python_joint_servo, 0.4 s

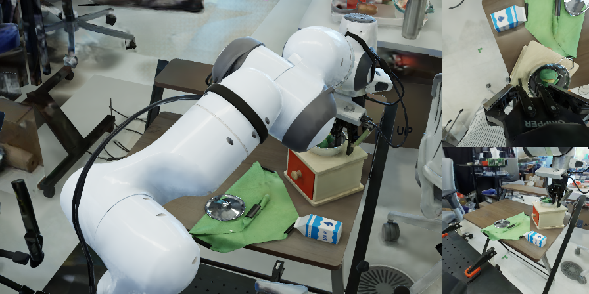R joints -25 62 25 -63 -26 121 15, 758 -129 130, 0 0 -100, 22 98 0, 30. Camera -612 -423 1129, 74 33 -59, 41 -91 0
arm.servo_j([-0.438, 1.084, 0.438, -1.106, -0.459, 2.116, 0.260])
arm.gripper.move(0.030)

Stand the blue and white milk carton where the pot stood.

arm.servo_j([-0.464, 0.982, 0.452, -1.196, -0.442, 2.109, 0.279])
